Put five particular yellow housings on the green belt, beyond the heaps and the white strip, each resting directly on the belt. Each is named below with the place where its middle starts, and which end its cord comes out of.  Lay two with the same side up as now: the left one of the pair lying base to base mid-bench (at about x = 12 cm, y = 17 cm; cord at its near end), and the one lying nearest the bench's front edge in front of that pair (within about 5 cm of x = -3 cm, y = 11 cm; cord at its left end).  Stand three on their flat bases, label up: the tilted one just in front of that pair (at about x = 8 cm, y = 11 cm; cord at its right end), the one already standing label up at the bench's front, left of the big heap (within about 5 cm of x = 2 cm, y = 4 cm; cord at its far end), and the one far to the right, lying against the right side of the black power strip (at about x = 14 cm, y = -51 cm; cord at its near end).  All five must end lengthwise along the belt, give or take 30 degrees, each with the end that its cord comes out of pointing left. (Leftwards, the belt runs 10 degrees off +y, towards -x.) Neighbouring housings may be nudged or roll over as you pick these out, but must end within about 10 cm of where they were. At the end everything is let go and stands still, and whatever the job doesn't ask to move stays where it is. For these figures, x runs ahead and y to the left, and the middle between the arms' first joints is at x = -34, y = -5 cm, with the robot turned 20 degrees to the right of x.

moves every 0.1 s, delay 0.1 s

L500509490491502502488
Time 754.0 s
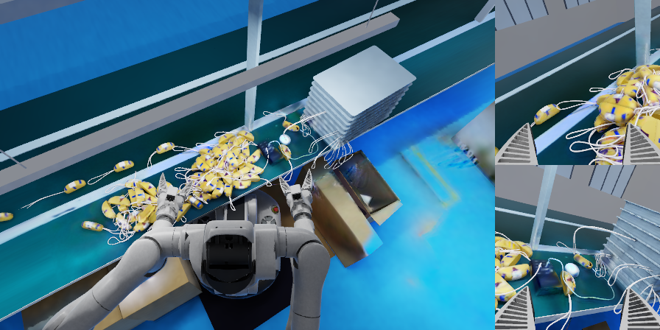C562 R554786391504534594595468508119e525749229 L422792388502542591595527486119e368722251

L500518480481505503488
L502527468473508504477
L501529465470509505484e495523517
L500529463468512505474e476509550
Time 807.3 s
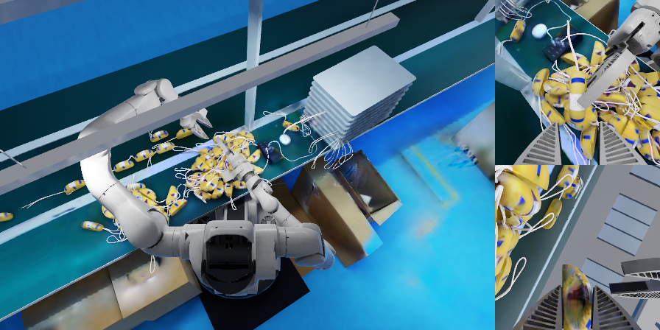C562 R467790440445508583460410481038e561787296 L454779441542591506476517404051e390673360

hold
R498499500
R498498499
R498498499
R499499499
R499499499
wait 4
L503506501
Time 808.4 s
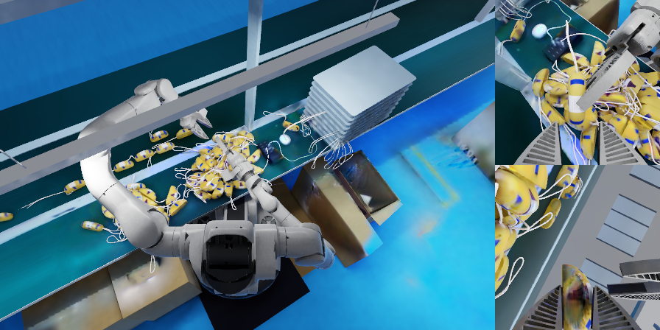C562 R467790440444507583459411481038e561787297 L454779441542591506476517404051e390674360

L506513502501501500500
L508519502
L509522502500503501500
L509522502
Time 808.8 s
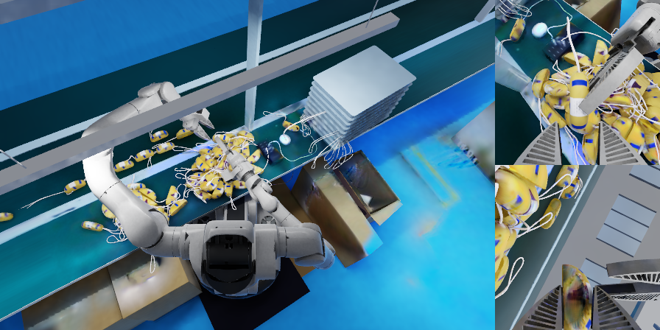C562 R467790440444507583459411481038e561787297 L457784442542591506476518405051e392675362

L509520501
L507517500
L506514500
L505511500
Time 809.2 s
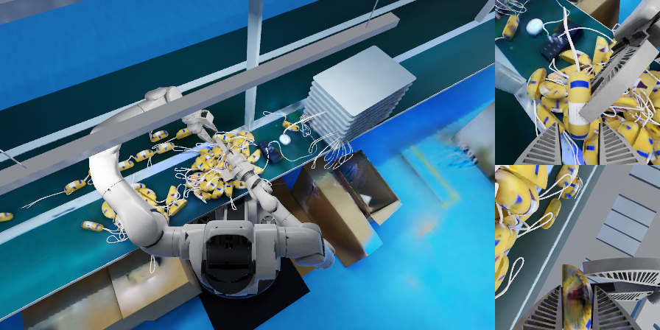C562 R467790440444507583459411481038e561787297 L460792442541591505475517405051e395679365

L503508500
L501504501501501500494
L500502501501501500494
L500501500501501500488
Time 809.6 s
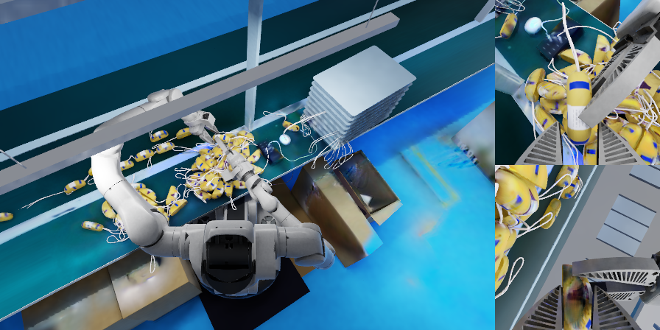C562 R467790440444507583459411481038e561787297 L461794442541591506474517405046e395680366

L500500500501500500488
L499500499500500500488
L498500500500500501488
L498499501500500501488
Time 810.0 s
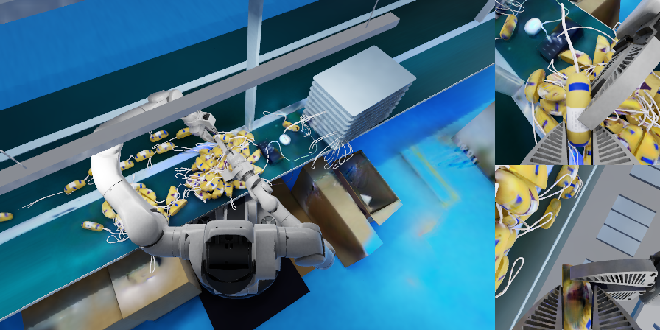C562 R466790440444507583459411481038e561787297 L462794442542591506474518405031e395680366

L498499501500500500488
L498500501500500500494
L499500501500500500494
L499500501500500500494
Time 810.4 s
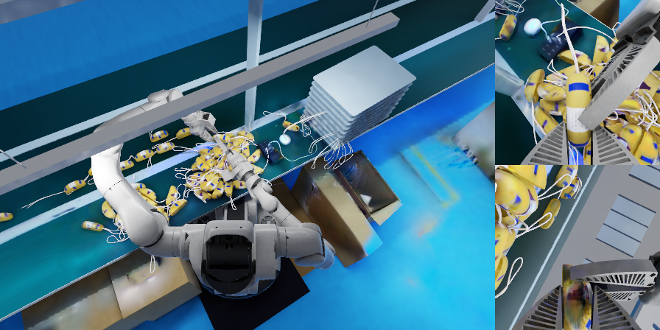C562 R466790440444507583460411480038e561787297 L462794442542591505474518405031e395680366

L499501501500500500504
hold
hold
hold
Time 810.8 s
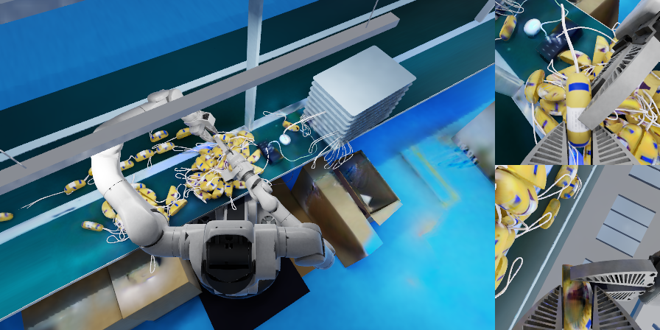C562 R466789440444507583460411480038e561787297 L462794442542591505474518405031e395680366

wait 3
R500501500500501500527
R500501500500501500527
R500502500500500500517
R501502500
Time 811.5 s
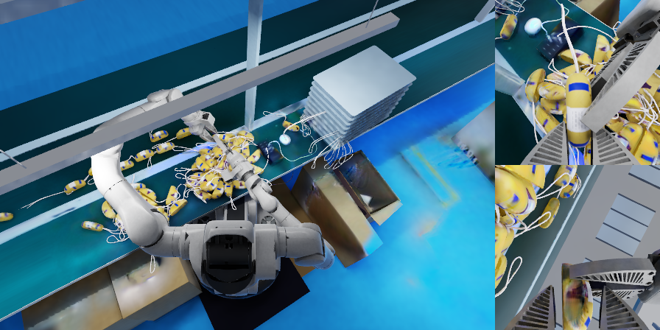C562 R466789440444507583460411480062e561787297 L461794443542591506474518405031e395680366

hold
hold
hold
R506499493 L492500505
R513497485 L484500511501501501500
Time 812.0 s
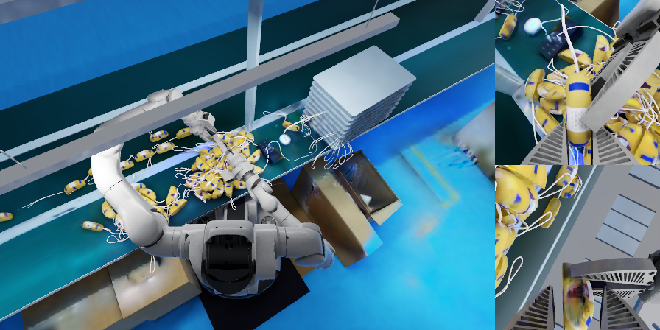C562 R467789440444507583459411480063e562786296 L461794443542591506474518405031e395680366

R520494477 L471501511504506503500
R524494474 L462502508506511505500
R525494472 L448505502509519508500
R526495471 L440507499512526511500
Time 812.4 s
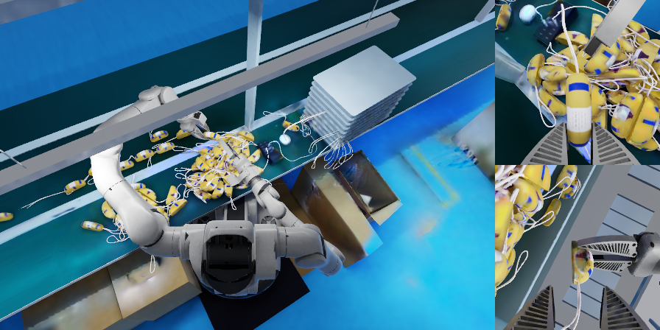C562 R475787432444507583460411480063e570783288 L447795448536593508462523410031e394682366

R524495472 L433507494513531513500
R521497474 L432505493514533514500e479505487
R516498479 L431505493512534514500e481506488
R512499484e510489483 L430509490510534515500
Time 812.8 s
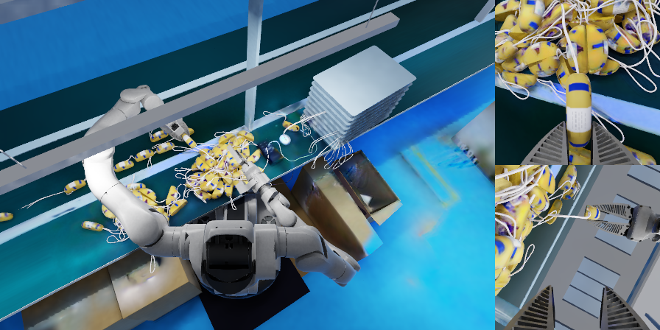C562 R484784422444507583460411480063e579777279 L420797448521597514422525442031e388683363

R506499492e503495490 L430512488508535516500
R499501495 L433509489506535515500
R498500498 L430512490504538515500
R499499499 L422516489503542517500
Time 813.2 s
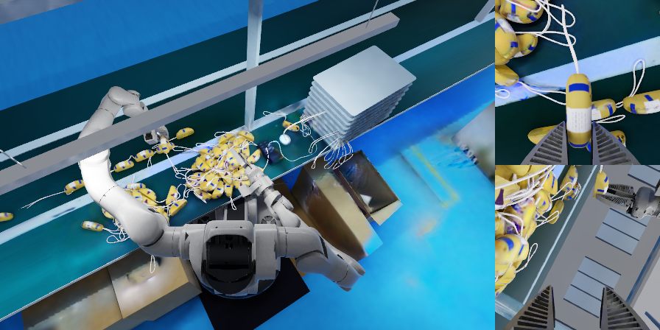C562 R486784419445507583459411480063e581775276 L395800448508598521402511486031e384685360

R499499499 L410519487502549520500e486498486
R499500499 L398519486501556523500e483498482
R499500499 L388517488499564526500e481500481
L382517486497571529500e479505480
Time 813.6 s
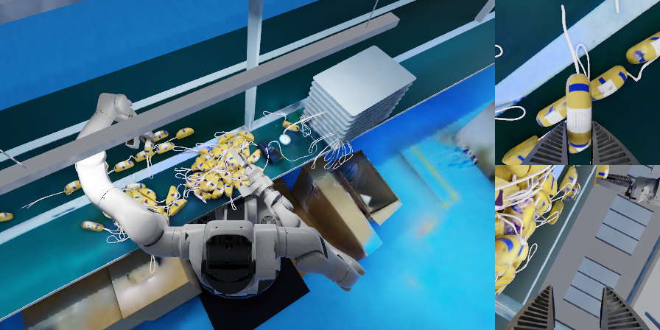C562 R486784419444507583460411480063e581775276 L372806450499596526403493522031e381686357

L388524481493572529500e483512486
L397532475489571529500e487520492
L418544471486559524500e495528503
L438552471485545519500e503536512
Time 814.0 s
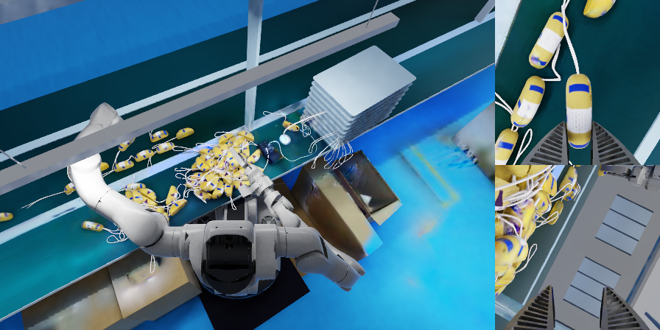C562 R486784419444507583460411480063e581775276 L344812453489594531435469570031e378690357

L467550478489523510500e509535517
L491539492496506502500
L499522501
L499514501
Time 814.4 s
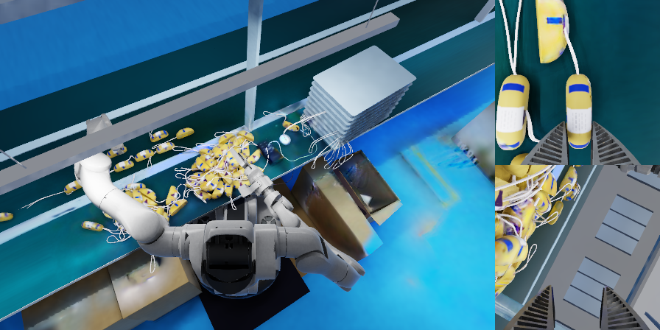C562 R486784419444507583460411480063e581775276 L335826448486596525454472584031e380700360

L500506502
L501502502
L501500502
L501500502
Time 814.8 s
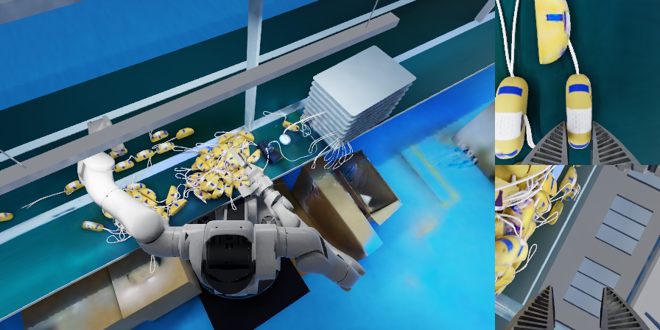C562 R486784419444507583460411480063e581775276 L335829448486596524454472584031e382702362

L501500502
L501500502
hold
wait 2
L500500500500500500515
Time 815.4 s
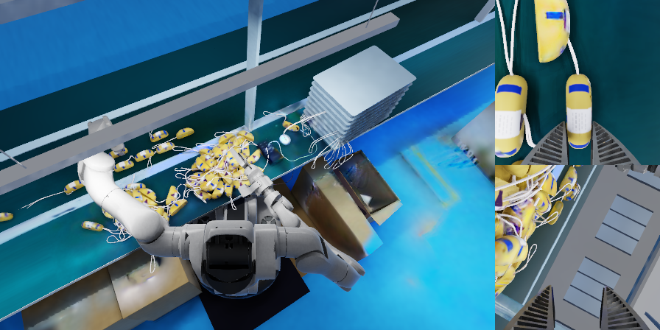C562 R486784419444507583460411480063e581775276 L335829448487596525454472584031e382702362

L500500500500500500515
L500500500500500500511
hold
hold
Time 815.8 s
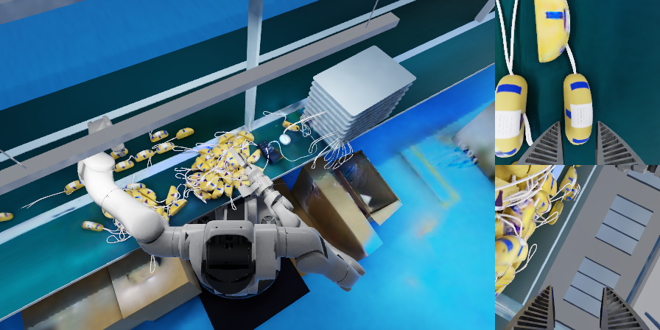C562 R486784419444507583460411480063e581775276 L335829448487596525454472584045e381701361

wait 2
L501489499
L501479497
L499469496
L499466496
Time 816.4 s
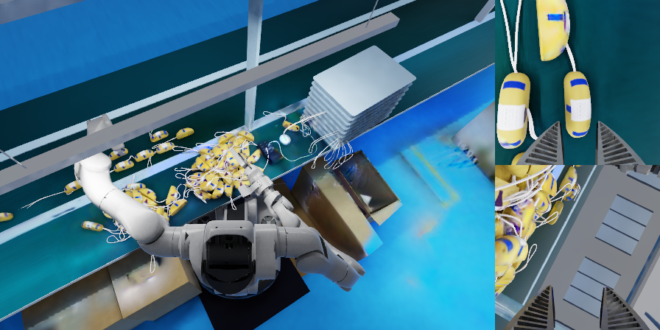C562 R486784419444507583460411480063e581775276 L336824448487596525454472584045e380698360

L500466497
L500468497
L499475497
L499481498
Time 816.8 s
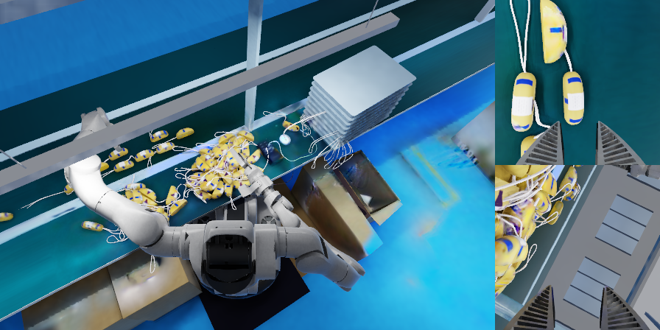C562 R486784419444507583460411480063e581775276 L337813447487596525454472584045e377690355

L498490497
L497496498
L497499497
L497499497
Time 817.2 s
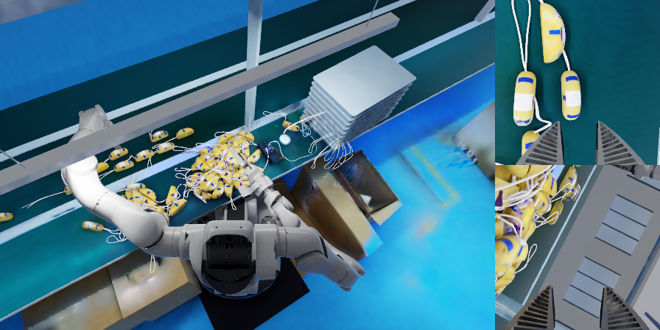C562 R486784419444507583460411480063e581775276 L337809447487596526454471584045e376688353

L498499497
L497500497
L498500498
L498500499
hold
